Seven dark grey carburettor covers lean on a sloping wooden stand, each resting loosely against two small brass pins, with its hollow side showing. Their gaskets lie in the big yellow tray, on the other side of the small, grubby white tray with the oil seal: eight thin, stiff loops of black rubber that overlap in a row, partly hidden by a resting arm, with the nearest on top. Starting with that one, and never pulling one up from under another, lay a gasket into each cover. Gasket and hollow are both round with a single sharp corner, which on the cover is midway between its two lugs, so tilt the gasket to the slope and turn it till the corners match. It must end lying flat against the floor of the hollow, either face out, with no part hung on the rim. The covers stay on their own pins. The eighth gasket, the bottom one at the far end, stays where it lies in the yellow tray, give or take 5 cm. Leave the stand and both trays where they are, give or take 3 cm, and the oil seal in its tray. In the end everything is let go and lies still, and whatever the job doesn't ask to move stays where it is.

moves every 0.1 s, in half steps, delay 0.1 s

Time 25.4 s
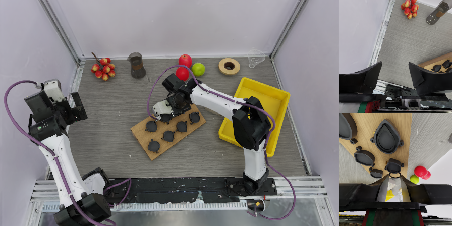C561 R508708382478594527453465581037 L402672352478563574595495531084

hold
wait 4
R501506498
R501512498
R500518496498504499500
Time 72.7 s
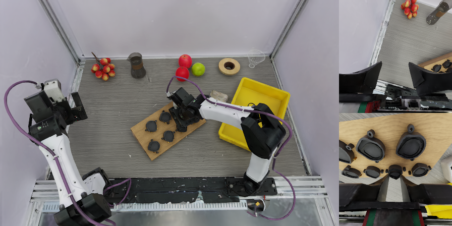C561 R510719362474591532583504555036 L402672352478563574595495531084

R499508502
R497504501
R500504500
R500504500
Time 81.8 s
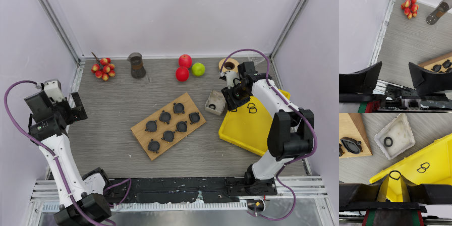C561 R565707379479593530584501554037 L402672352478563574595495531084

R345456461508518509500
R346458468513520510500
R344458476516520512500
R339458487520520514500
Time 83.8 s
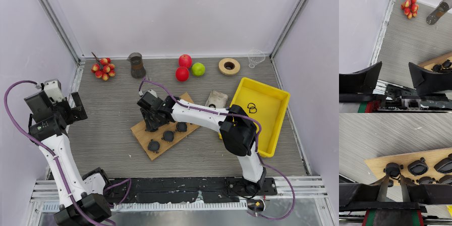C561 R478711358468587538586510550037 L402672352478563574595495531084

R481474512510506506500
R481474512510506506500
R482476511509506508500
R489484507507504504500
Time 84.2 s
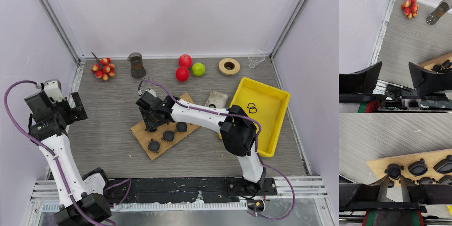C561 R477709359467585541587510549037 L402672352478563574595495531084

R495492504
R499494502
hold
hold
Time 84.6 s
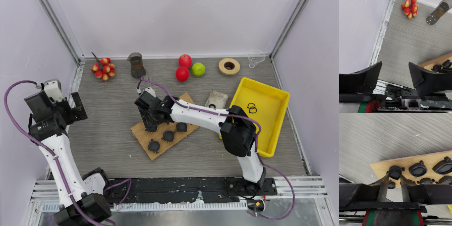C561 R475708360467583544587510548037 L402672352478563574595495531084

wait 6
R500506496
R498512495499500502500
R498516492
R499522493
R501528494
R503524495
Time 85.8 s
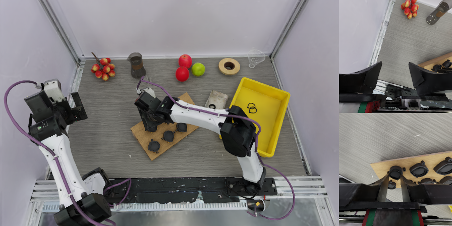C561 R475708359466583544587510548037 L402672352478563574595495531084

R502518497
R501514498
R501514498
R502514497
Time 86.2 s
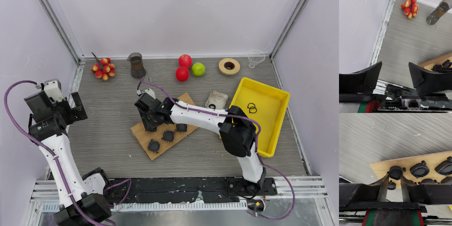C561 R475709359466583544587511548037 L402672352478563574595495531084

R504516498
R504514498
R501508498
hold
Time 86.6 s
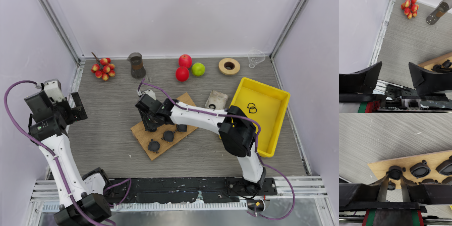C561 R475711359466583544587510548037 L402672352478563574595495531084

hold
hold
hold
hold
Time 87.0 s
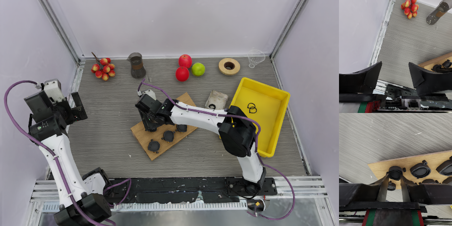C561 R475711359466583544587511547037 L402672352478563574595495531084

R501500498498500499514
R501500498498500499514
R501500498498500499512
hold
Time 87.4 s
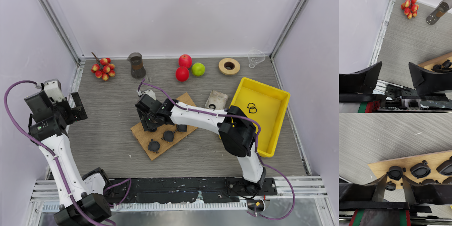C561 R475711359466583544587511547049 L402672352478563574595495531084

hold
hold
hold
hold
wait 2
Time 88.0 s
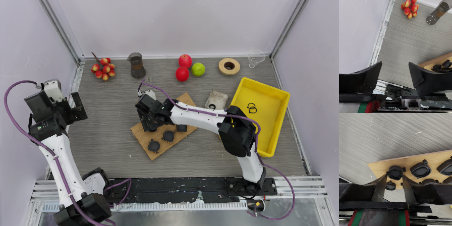C561 R475711359466584543587511547050 L402672352478563574595495531084

R499496502
R496496502
R496496502
hold
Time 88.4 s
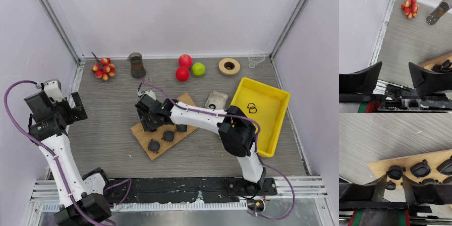C561 R475711359466584543587511547050 L402672352478563574595495531084

hold
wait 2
R511486504500502500500
R523470508498506499500
R556456518493512501500
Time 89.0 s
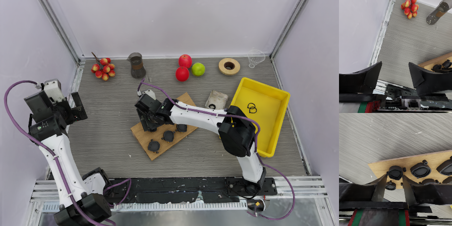C561 R475711359467584543588510547050 L402672352478563574595495531084

R585442525489518503500
R629436536485526506500
R662434539483532506500
R679448532481532505500
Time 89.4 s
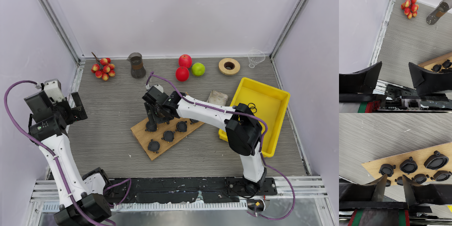C561 R486706363471586541591513539050 L402672352478563574595495531084

R678466527477532503500
R676484522476530502500
R673494520474528501500
R673500515475528500500
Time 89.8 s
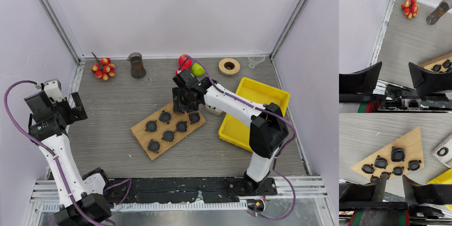C561 R513701372477590538597518517050 L402672352478563574595495531084

R671500514477526501500
R669504513479524500500
R669508510479522500500
R666514511480522498500
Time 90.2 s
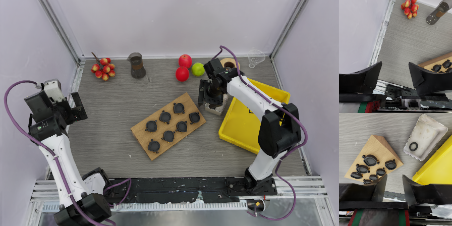C561 R540701379484593532598519494050 L402672352478563574595495531084

R664518510480522498500
R661528513479522497500
R658538518479522497500
R655546523479522497500
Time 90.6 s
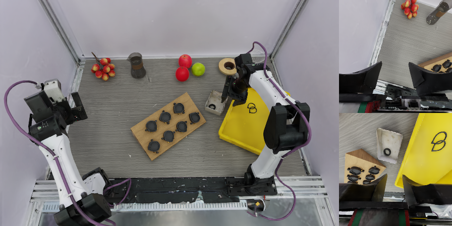C561 R567704384491596526595516475050 L402672352478563574595495531084

R650550523481524496500
R636554519484522496500
R621560518486520497500
R594562512489516496500
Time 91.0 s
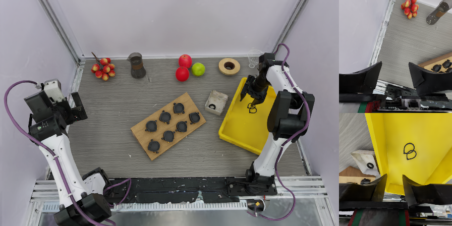C561 R590712389495598519589512457050 L402672352478563574595495531084

R576564511491514495500
R552556506496510495500
R536548509501506494500
R525534509503502495500
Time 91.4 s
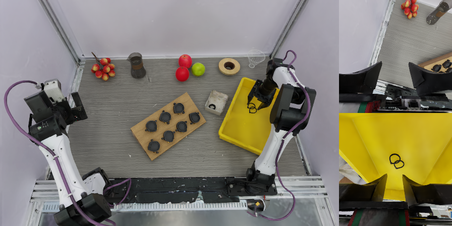C561 R600722390497599512585509449050 L402672352478563574595495531084

R519528504
R513524493
R511522488
R511518485
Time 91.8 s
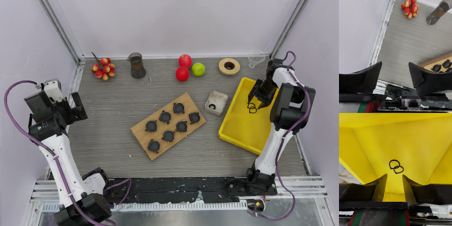C561 R602724393498599515585510449050 L402672352478563574595495531084

R511516485
R510516483
R510516483
R509514484
